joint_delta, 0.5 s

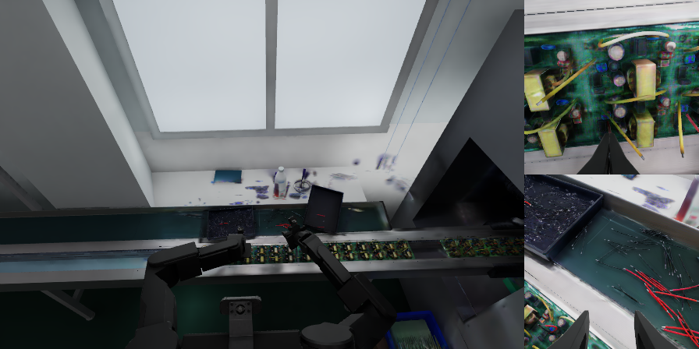R joints -32 38 42 -91 -48 2 36, 534 -169 99, 70 48 -53, 56 -83 0, 33. L joints 60 -16 -86 85 84 63 -64, 454 39 17, 6 -6 -100, -8 -100 6, 0. Camera -109 -54 1141, 70 -1 -72, -3 -100 -2

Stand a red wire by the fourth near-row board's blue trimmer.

R500500500500500500500501 L496499501499499499505515
